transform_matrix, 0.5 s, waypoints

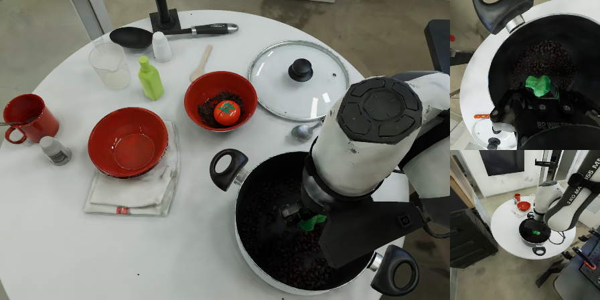R 448 118 70, -2 1 -100, 89 45 -2, 63. Camera 580 302 667, 5 -46 -89, -100 -7 -2
matrix: -0.454 0.890 -0.023 0.448 0.891 0.455 0.011 0.118 0.021 -0.016 -1.000 0.070; gripper: 0.063

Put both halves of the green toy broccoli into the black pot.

matrix: -0.446 0.895 0.000 0.468 0.895 0.446 0.000 0.118 0.000 0.000 -1.000 0.045; gripper: 0.023
